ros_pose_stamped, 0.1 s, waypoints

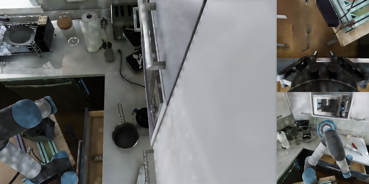R 271 -360 -76, -22 0 -98, 0 100 0, 45. Camera 686 -410 1238, 3 45 -89, 100 -7 0
pose: {position: {x: 0.2710, y: -0.3603, z: -0.0765}, orientation: {x: -0.002, y: -0.994, z: 0.000, w: 0.112}}
gripper: {position: 0.0446}

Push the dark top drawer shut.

pose: {position: {x: 0.2924, y: -0.3613, z: -0.0805}, orientation: {x: -0.001, y: -0.994, z: -0.001, w: 0.111}}
gripper: {position: 0.0447}
